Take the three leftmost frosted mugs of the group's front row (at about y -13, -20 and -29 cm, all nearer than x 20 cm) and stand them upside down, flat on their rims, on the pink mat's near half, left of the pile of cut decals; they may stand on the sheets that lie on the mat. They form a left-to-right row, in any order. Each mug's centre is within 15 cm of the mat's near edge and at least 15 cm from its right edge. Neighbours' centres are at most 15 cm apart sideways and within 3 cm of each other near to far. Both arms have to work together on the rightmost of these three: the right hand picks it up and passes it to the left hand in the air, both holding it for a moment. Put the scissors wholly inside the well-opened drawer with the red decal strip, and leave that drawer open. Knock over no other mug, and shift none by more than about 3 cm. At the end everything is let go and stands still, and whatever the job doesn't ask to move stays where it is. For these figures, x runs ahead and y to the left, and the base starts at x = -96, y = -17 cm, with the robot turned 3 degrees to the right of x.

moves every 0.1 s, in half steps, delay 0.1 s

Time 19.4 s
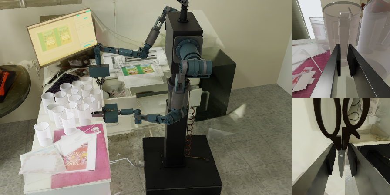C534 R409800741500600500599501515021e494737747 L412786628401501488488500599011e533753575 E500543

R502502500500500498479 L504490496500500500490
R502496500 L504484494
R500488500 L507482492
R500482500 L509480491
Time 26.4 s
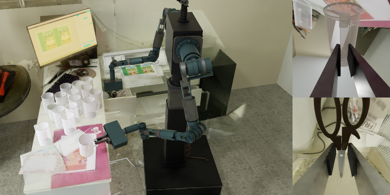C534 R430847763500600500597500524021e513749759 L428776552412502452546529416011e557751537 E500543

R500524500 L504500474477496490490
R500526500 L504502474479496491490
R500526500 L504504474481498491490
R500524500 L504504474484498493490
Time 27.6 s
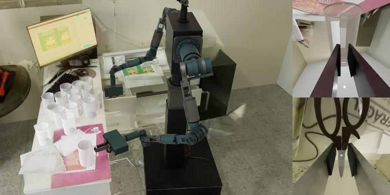C534 R431858762500600499597500525021e507747759 L430777539414498449551500414011e558748530 E500543

R498506500 L503504488
R500506500 L503504490
R500506500 L503504490
R500506500 L503504492
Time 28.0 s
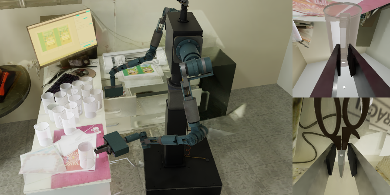C534 R431860762500600499597500525021e506746760 L431778536414498449551500414011e559747529 E500543

R498504500 L503504492
R500504500 L503504492
L500502496
R500502502 L500504498
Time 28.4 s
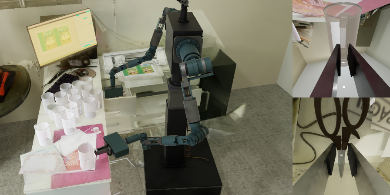C534 R431861762500600499597500525021e505746760 L431779535414498449551500414011e559747528 E500543

R500504502 L500506496
R498504500 L500506496
R498504500 L500506498
R498504500 L502506498
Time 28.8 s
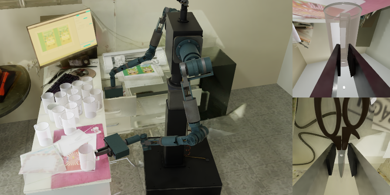C534 R431862762500600499597500525021e505746760 L431780534414498449551500414011e559747528 E500543

L500506498
L500506498
L500506500
L500506500
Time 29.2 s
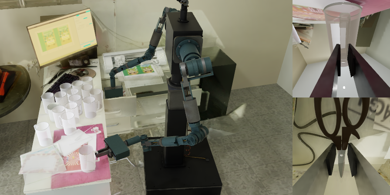C534 R431862762500600499597500525021e504745760 L432782534414498449551500414011e559747528 E500543

L500506500
hold
hold
hold
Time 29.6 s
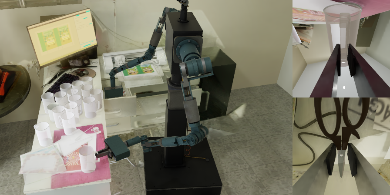C534 R431862762500600499597500525021e504745760 L432783534414498449551500414011e559747528 E500543

hold
R500500500500498500520 L500500500500500500535
R500500500500498500520 L500500500500500498535
R500500502500500500511 L500500500500500500520
hold
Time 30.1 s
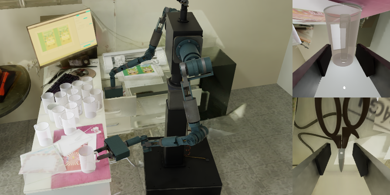C534 R430862763500600500597500525040e504745760 L432783534414498450550500414045e559747528 E500543

hold
hold
R500492500 L508500505
R500484498 L513500509
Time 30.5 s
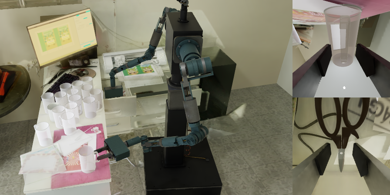C534 R430862763500600500597500525040e505745760 L432783534414498450550500414045e559747528 E500543

R502480498 L517500511
R504482498 L517500511
R500484500 L514500507
R500486498 L512498507
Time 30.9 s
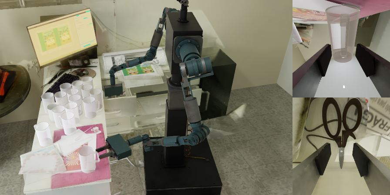C534 R430858764500600501597500525040e507747760 L434782535414498449551500414045e561747528 E500543

R500486498 L512494507
R502488498 L510494505
R502490500 L508496505
R500484498 L510488505
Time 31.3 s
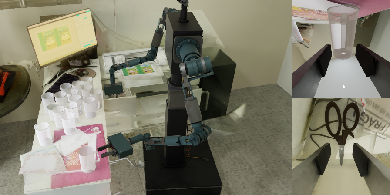C534 R430855764499600501597500525040e509748760 L437781537414498449551500414045e562747528 E500543

R500476498 L514482507
R500474498 L513480509
R502474498 L513480509
R502486498 L508490505
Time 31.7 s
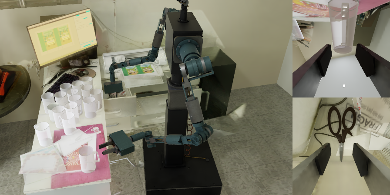C534 R430850764500600501597500525040e511748759 L439777538414498450550500414045e565747528 E500543

hold
hold
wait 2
L496510524500502498500e497506512
L484538593502514494500e483522543
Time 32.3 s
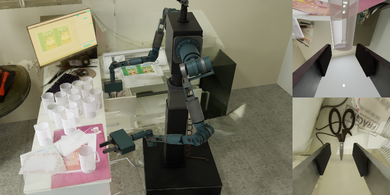C534 R430849764499600501597500525040e512749759 L440777539414498450550500414045e565747530 E500543

L468560686507528490500e465538580
L458560770507540490500e444544615
L458536828504550496500e429538636
L468498849504554502500e422524641
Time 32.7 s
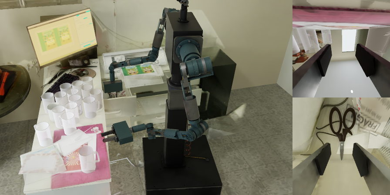C534 R430849763499600501597500526040e512749759 L434789583404505471529500404045e558753545 E500543

L484484703504530502500e452510583
L494470680502528504500e459502573
L500462710497536508500e453496583
L505458669499528508500e462494568
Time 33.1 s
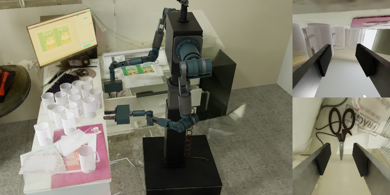C534 R430849763499600501597500525040e512749759 L431785635400503500500501400045e547756565 E500543

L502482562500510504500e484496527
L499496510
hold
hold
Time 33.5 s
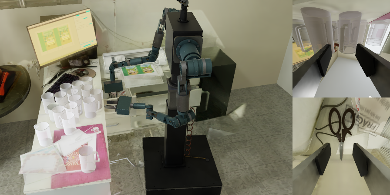C534 R430849763499600501597500525040e512749759 L432782650400500508492500400045e543755573 E500543

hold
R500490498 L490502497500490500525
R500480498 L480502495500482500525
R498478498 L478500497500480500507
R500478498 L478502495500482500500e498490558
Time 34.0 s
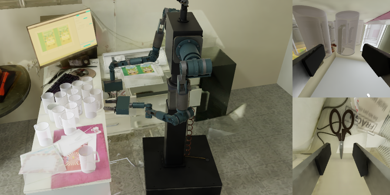C534 R430846763500600501597500525040e513749759 L429782649400500500500500400070e542755578 E500543

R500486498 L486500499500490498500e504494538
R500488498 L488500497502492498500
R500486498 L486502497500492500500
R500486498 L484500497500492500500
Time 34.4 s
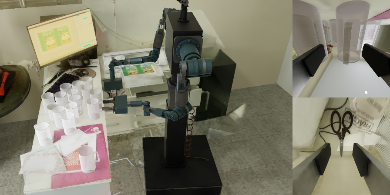C534 R430843763500600501597500525040e514750759 L426782648400501491509500400070e541753586 E500543

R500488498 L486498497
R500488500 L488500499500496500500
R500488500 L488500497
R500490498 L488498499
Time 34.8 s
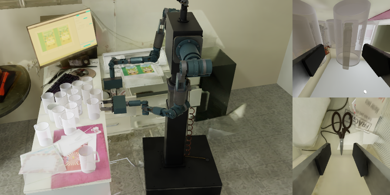C534 R430840763500600501597500525040e514750759 L423782647401501488512499401070e538752589 E500543

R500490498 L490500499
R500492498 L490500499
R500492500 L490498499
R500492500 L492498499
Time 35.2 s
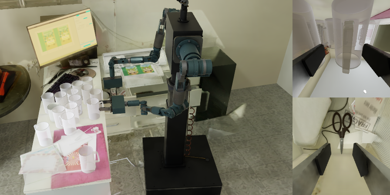C534 R430838762499600501597500525040e515750759 L421782647401500487513499401070e537751589 E500543

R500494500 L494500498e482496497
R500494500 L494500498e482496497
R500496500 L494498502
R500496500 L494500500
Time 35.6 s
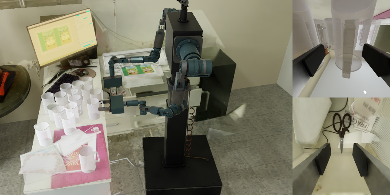C534 R430837762499600501597500525040e515750759 L420782646401501487513500401070e534751589 E500543

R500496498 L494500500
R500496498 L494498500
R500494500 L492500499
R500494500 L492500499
